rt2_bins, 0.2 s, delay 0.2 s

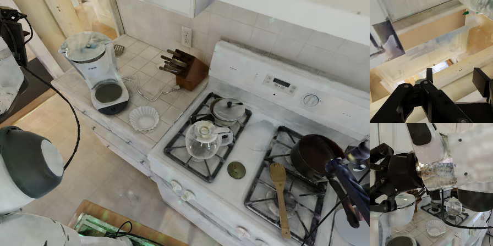R 555 544 421, 91 31 -28, -36 25 -90, 58. Camera 133 -242 779, 52 19 -83, 35 -94 0

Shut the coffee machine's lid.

0 128 128 128 128 129 127 91
